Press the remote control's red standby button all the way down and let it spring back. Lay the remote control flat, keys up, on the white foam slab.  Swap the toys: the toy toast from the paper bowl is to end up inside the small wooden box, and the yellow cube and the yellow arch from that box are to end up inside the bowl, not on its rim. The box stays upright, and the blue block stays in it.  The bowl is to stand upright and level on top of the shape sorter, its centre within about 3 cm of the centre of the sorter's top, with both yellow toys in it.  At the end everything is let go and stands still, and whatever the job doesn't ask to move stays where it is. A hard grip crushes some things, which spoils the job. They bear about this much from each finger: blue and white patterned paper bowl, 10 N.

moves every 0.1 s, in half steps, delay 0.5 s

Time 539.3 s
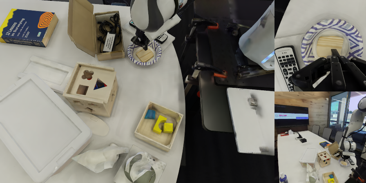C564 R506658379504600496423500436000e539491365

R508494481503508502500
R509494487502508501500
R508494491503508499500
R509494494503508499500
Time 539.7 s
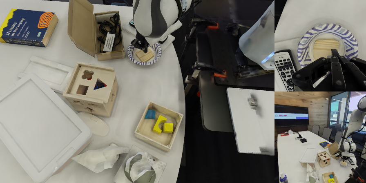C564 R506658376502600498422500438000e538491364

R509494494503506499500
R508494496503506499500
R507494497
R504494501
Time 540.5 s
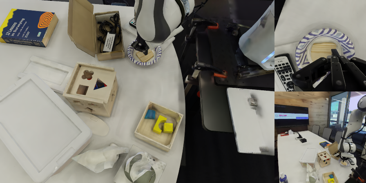C564 R506658373500600499420500440000e538491362

hold
hold
hold
R499522497
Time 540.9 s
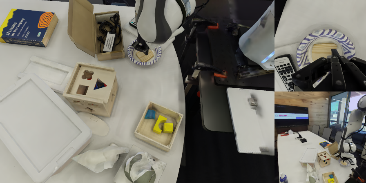C564 R506657373500600500419501441000e538490360

R499542497
R499558497
R497570498
R491560499
R488548499
R486532481
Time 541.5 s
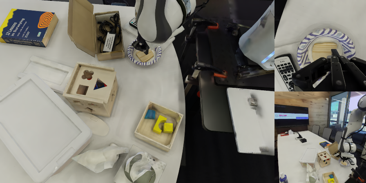C564 R507657373501600500419501441000e538490361

R488522461
R490518443
R494516436
R499516432
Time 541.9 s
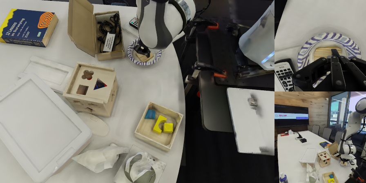C564 R509663373502600501419502442000e535495361

R503516430
R507516431
R507516431
R509516432
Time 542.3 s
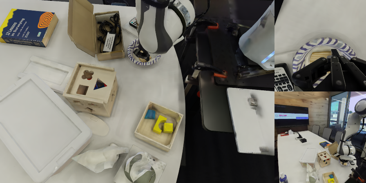C564 R508664369501600500419501441000e534496361

R509514432
R508514433
R508514433
R506514437
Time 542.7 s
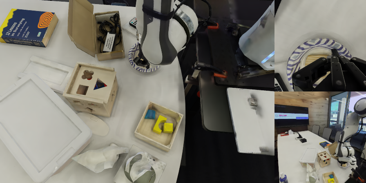C564 R508664359501600500419501441000e533497355

R506514440
R503514459
R499514476
R497494493
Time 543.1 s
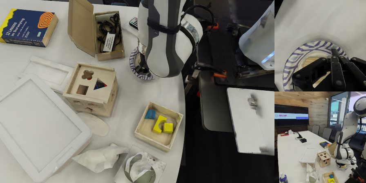C564 R509664348501600500420501441000e534497348

R495474504
R495450511
R497430512
R501440506
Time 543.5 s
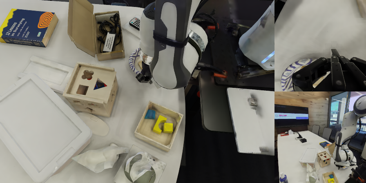C564 R511664341501600500420501440000e535496342

R507458497
R509478494
R511494495
R509500497
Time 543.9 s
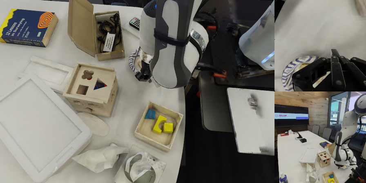C564 R509660343500600502419501441000e537493341

R505502496
R502502497
hold
R497500498
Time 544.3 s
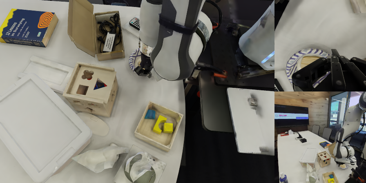C564 R509655344499600501419500441000e541488340

R495500497
R497500498
R496500499
hold
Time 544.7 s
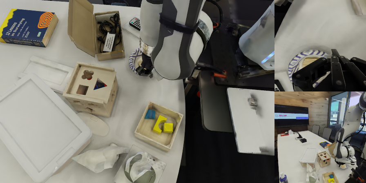C564 R510655343501600500419501441000e542488340

hold
hold
hold
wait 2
R499502504500490500540
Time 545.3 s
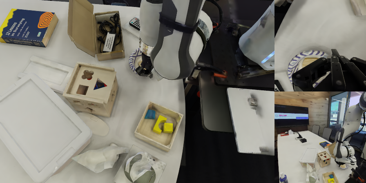C564 R510655343501600500419500441000e542487340

R499504512500480500540
R498506521500466500540
R497508529500454500540
R499510538500448500540
R503510543500446500540
R503512543500444500533
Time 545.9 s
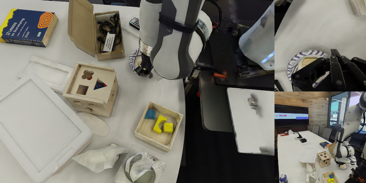C564 R510655343501600500420500440008e542487340

R504512541500444500523
R503514538501444503514
R505514537501442503500
R503514535501442503500
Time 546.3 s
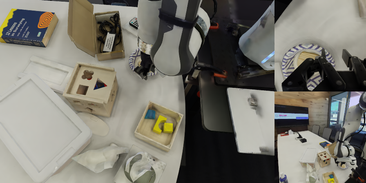C564 R509655346501600500436500423051e541488344

R500514536501442503500
R500514536501442503500
R501514534501444503500
R501514534501444503500
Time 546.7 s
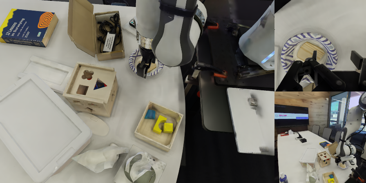C564 R508655351502600499455500410075e540488348

R500514533499442504500
R498514532499442504500
R498514532499444504500
R497514522499458504500
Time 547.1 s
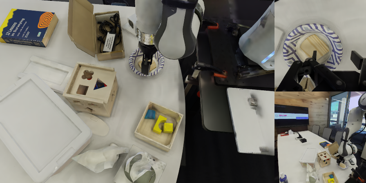C564 R508656357502600500485500401075e539488353

R498514518499462504500
R495514516498464503500
R493514517497462505500
R492514519497462505500
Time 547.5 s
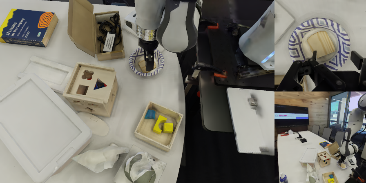C564 R508657362503600501512500401075e539489357

R493514522497462505500
R492514519499466504500
R492514509499476504500
R492512502499484504500
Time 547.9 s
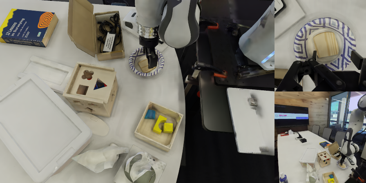C564 R508657364503600501526500404075e539489359

R492512497497488505500
R493512496498490503500
R493512496498492503500
R494512498498494503500
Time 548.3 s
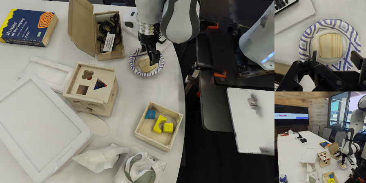C564 R508658368503600501542500409075e539490362

R494510498498496503500
R496508499
R497504498
R497502493
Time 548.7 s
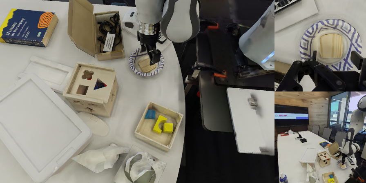C564 R508658367503600501545500410075e539490362

R497498493
R499498494
R499498497
hold
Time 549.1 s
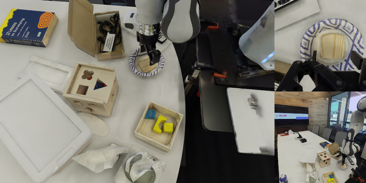C564 R507660368502600501546500411075e538491363

hold
hold
hold
hold
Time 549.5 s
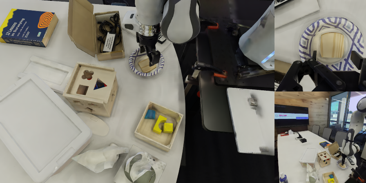C564 R507660367501600500546500411075e537492364

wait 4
R501512498500504500500
R502526497
R502540497500506500500
R501548496500506500500
R498548496500506500500
R497538498500506500500
R495534497502506501500
R495530497
R495528497
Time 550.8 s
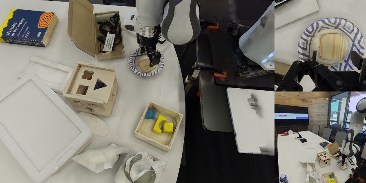C564 R508662367501600500546500411075e536494364

R498530496
R498530496
R498526496
R498520496
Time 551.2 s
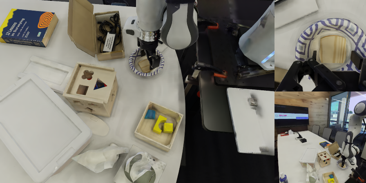C564 R508667367501600500545500411075e533498364

R497516498
R497512498
R498510496
R498508496
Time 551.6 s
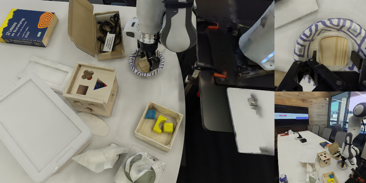C564 R508669367501600500545500411075e532500365

R499506497
R499504497
hold
hold
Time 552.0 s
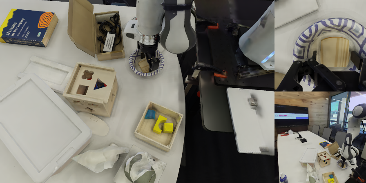C564 R507670367501600500545500410075e531502365

hold
hold
hold
hold
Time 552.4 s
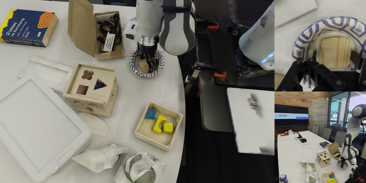C564 R507671367501600500543500410075e530503364

R502500504500500500460
R502500504500500500460
R503500502500500500460
R501500503500500500460
R501500503500500500460
R501500503500500500460
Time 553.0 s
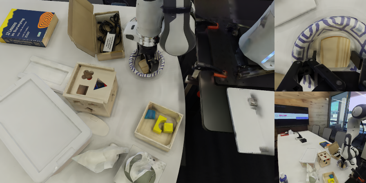C564 R507671366500600501543500410071e530503364

hold
hold
hold
hold
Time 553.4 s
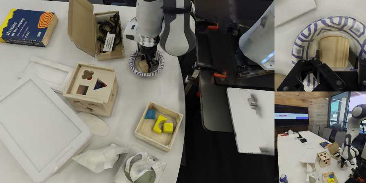C564 R507671366501600501543500410063e530503364

R501480503
R501460503
R496442495500502500490
R496422485498506499490
R500430481
R507442483
R511458483
R513470484
R512476486
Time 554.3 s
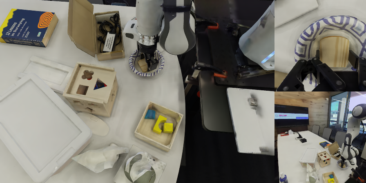C564 R506669367499600501542501409063e532501363

R512478486
R506478487
R504482491
R502488494
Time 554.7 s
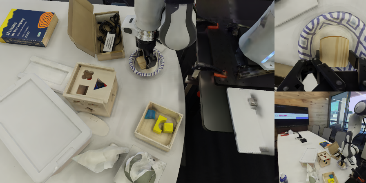C564 R505664367499600501541501409063e534496363

R501496498
hold
R500506500
R499506502
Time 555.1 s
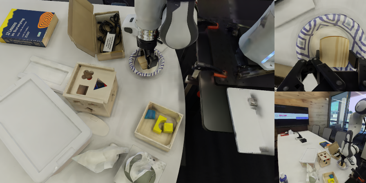C564 R506662365501600500541500409063e536494362

R497506501
R497506501
R497506501
R497506501
